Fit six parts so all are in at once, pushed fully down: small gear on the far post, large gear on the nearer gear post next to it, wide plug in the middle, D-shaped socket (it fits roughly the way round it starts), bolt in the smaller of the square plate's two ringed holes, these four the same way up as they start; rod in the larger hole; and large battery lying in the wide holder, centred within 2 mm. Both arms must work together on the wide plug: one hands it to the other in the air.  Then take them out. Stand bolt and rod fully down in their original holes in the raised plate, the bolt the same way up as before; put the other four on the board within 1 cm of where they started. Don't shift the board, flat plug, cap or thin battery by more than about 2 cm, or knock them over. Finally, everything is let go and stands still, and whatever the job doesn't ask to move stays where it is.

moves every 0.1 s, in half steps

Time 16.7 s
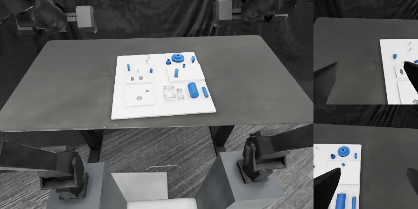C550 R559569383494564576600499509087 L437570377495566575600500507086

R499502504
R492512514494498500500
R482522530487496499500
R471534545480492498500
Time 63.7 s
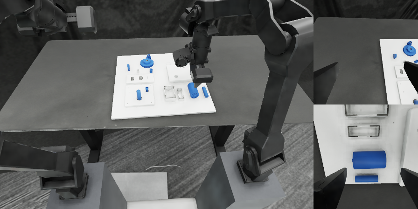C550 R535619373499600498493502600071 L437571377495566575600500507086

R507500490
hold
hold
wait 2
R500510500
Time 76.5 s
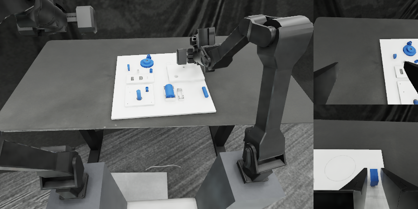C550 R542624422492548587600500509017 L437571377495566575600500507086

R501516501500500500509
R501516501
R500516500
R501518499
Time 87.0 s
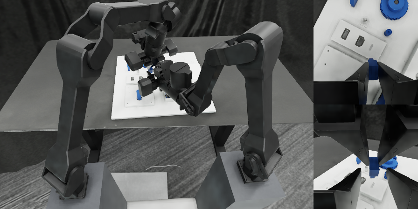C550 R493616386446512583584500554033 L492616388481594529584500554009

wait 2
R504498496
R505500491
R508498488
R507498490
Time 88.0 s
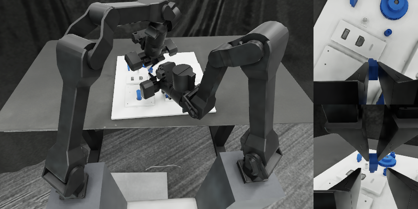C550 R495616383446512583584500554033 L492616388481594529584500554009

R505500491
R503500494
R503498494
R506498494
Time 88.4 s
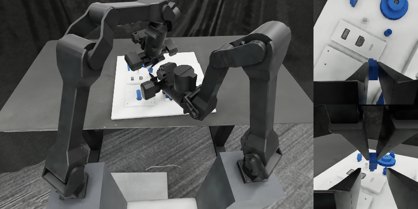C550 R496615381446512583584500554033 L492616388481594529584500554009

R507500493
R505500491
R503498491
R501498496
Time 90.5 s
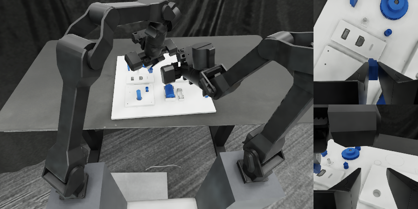C550 R520610390464532588592497539033 L492616388481594529584500554009

R575480505484516493500
R576482498484514493500
R578484491483514495500
R577482483483514495500
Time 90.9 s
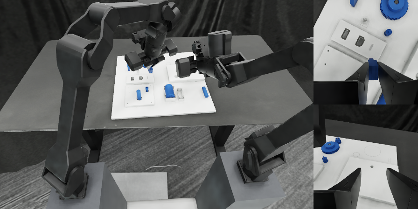C550 R535607389475544586596497529033 L492616388481594529584500554009

R576482476483514495500
R573484470484514496500
R566486466484514499500
R560486463484514499500
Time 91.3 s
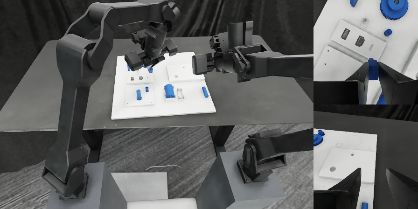C550 R549604383485554583598498520033 L492616388481594529584500554009

R554488461484512499500
R547490459487510499500
R539492462489510500500
R532494467492508500500
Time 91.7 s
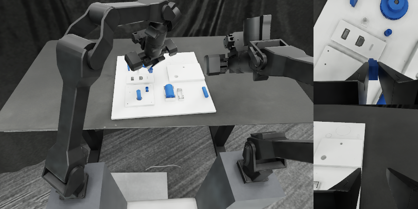C550 R558602375491561578599499512033 L492616388481594529584500554009

R525494471493506502500
R518496478496504502500
R510496487
R504498496
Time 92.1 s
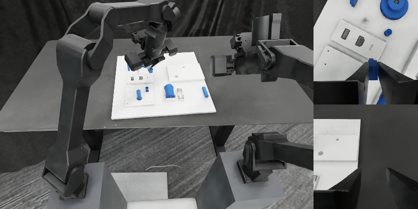C550 R561602371492563577600501510033 L492616388481594529584500554009

hold
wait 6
L500502503499502499500
L494510506493508499500
L489518512487516496500
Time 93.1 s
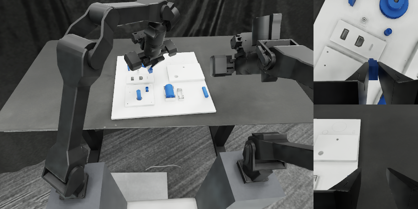C550 R561602371492563577600501510033 L492617389483595526586501551009

L483524515481524493500
L479530516479532491500
L478530518478536488500
L478528518481538485500
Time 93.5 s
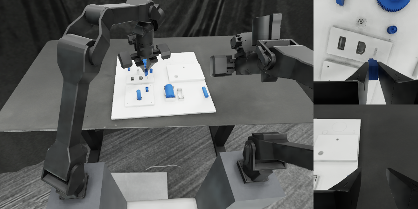C550 R561602371492563577600501510033 L488623391495599515595500531009

L479528519485536483500
L478526518488534483500
L482520516491530483500
L485514513494522486500
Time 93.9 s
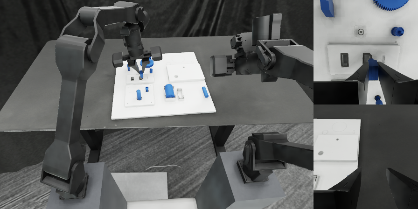C550 R561602371492563577600501510033 L483627394509599506599490510009

L490506507497512492500
L497502503500504497500
hold
hold
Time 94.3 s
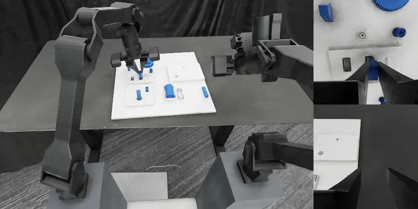C550 R561602371492563577600501510033 L483628395512599505599487507009

hold
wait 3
L500504500497500500500
L500508500496500499500
L500508500
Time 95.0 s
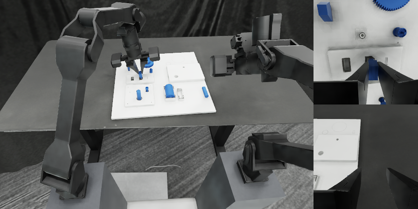C550 R561602371492563577600501510033 L483629395512599504599487507009

L500508500
L499504499
L496502496
L496502493
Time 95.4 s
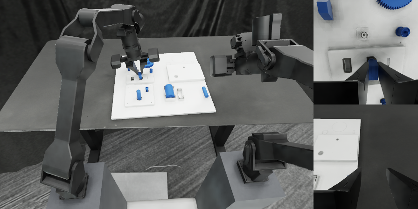C550 R561602371492563577600501510033 L482630394513599503599487507009

L497504494
L500502497495500509500
L501502499489500514500
L504500501488500519500
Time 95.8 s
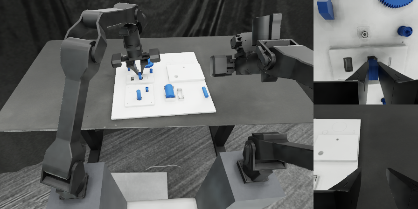C550 R561602371492563577600501510033 L482630394507600500600493507009

L504504501488500519500
L503506503493500513500
L503506503
L501506501
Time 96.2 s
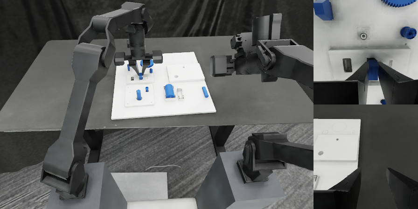C550 R561602371492563577600501510033 L483631395499600495600501507009

L500508500
L500508500
L500506500
hold
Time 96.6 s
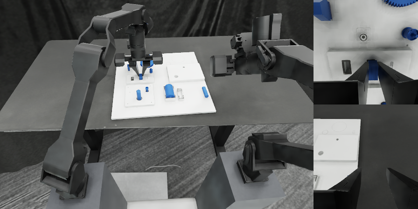C550 R561602371492563577600501510033 L483632395499600495600501507009

hold
hold
L500502500500500500516
L500500500500500500516
L500500500500500500510
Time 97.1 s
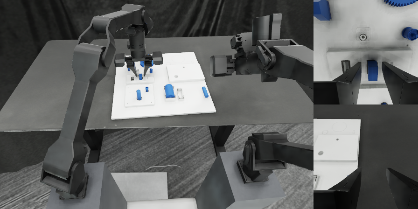C550 R561602371492563577600501510033 L483632395499600495600501507025

hold
hold
hold
hold
L500490500500500500527
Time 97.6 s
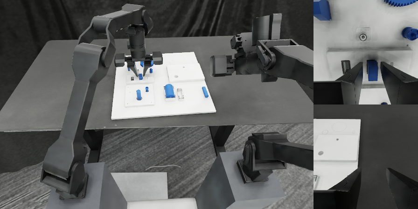C550 R561602371492563577600501510033 L483632395499600495600501507029

L500484500500500500527
L500488500500500500514
hold
hold
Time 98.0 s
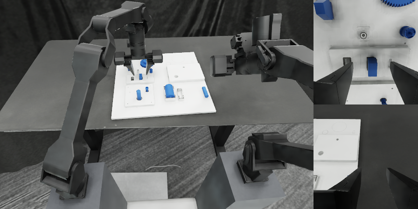C550 R561602371492563577600501510033 L483630394499600495600501507049

hold
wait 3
L497494500
L489480503506500497500
L478462509513500495500
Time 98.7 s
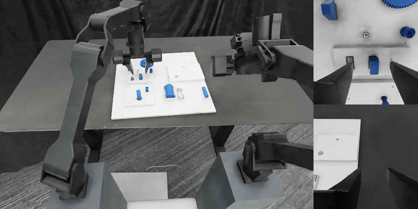C550 R561602371492563577600501510033 L481628395500600497600500508049

L465442511518500495500
L455426510524500495500
L445412503530500495500
L436406497535500495500
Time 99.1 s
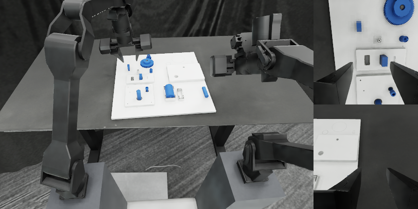C550 R561602371492563577600501510033 L472612397505599515600494507049

L429400490537500496500
L427400481538500498500
L424402469540500502500
L425410459540498505500
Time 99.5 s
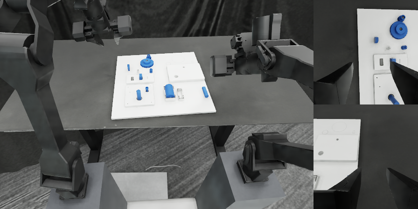C550 R561602371492563577600501510033 L459594395506592538599491506049

L428418454540498505500
L434428448538498506500
L441438446536498509500
L451450447531496511500
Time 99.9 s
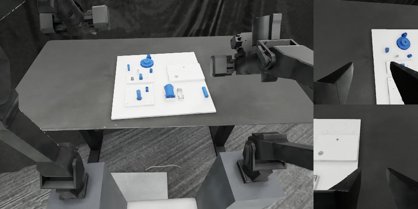C550 R561602371492563577600501510033 L445578385501579562600494506049

L459460453527496509500
L469468460523496508500
L477478469517498508500
L487488482510500504500
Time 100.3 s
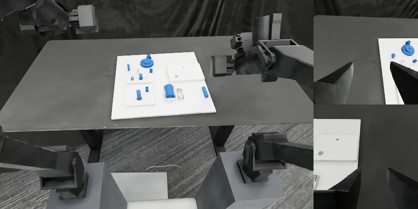C550 R561602371492563577600501510033 L438571377496567574600499507049

L496498493
hold
hold
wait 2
R499498504
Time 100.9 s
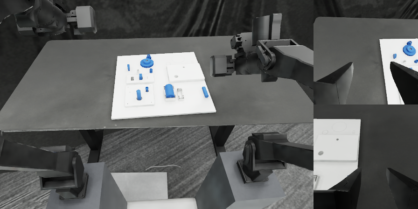C550 R561602371492563577600501510033 L437571377495566575600499507049

R495492511
R486486523497496500500
R480478536496494499500
R471474547496492499500
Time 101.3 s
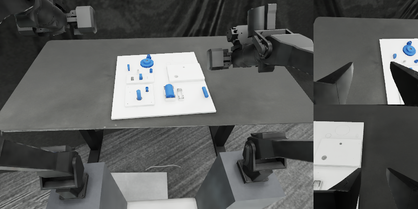C550 R558598376490565575599500513033 L437571377495566575600499507049

R465474560496492499500
R456478569496490499500
R448480578496488499500
R438486585494486500500
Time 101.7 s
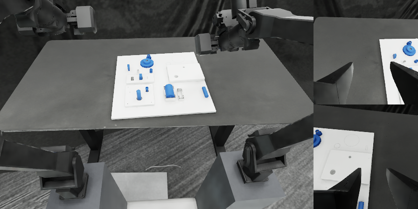C550 R549594391485567572598500521033 L437571377495566575600499507049

R430494591493486499500
R420506592493486499500
R412516593493486499500
R406528590493486499500
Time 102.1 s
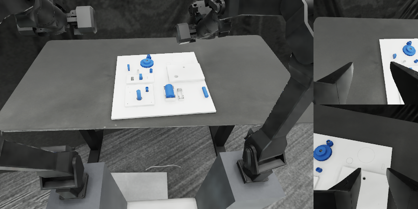C550 R532597409478571567595501531033 L437571377495566575600499507049

R403538584494484497500
R401550577494486497500
R400558567494486497500
R402564556494486497500
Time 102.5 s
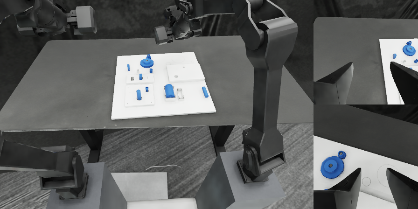C550 R512608424473574561592500540033 L437571377495566575600499507049

R408566545494488497500
R415564535494488497500
R423562526496490499500
R434558520496492499500
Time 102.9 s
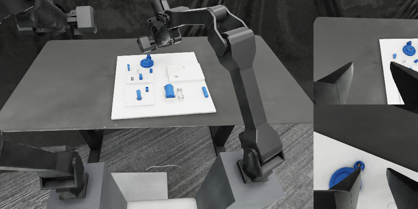C550 R496621430470577556588500547033 L437571377495566575600499507049

R448548511497492497500
R462536505499494499500
R479522505
R492510503
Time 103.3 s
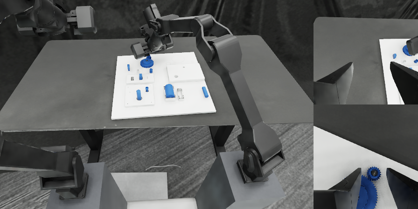C550 R489628431468578554586501550033 L437571377495566575600499507049

hold
hold
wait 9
R500506500
R500514500
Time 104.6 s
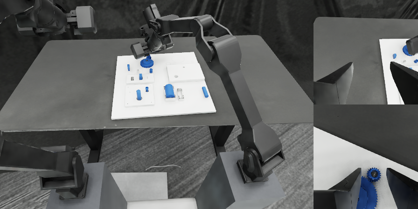C550 R489628431468578554587500550033 L437571377495566575600499507049

R501520499
R503520500
R500516500
R500510500
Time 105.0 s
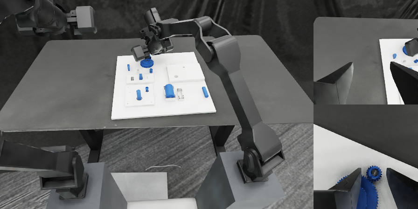C550 R490631431468578554587500550033 L437571377495566575600499507049

R500504500500500500475
R500502500500500500475
R501504499499500499490
hold
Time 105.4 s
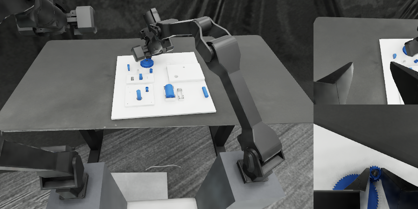C550 R490631431468578554587500550012 L437571377495566575600499507049

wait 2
R500498500500500500505
hold
R500490500
R500480500
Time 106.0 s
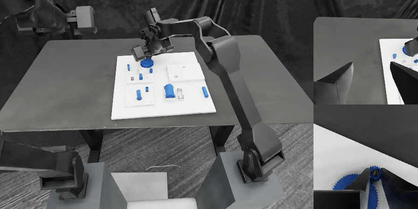C550 R490631431469579553587500550012 L437571377495566575600499507049

R500472500
R500468500
R500466500
R499464501
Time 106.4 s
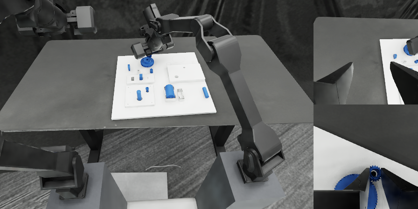C550 R490627431469579553587500550012 L437571377495566575600499507049

R499476501
R499486501
hold
hold
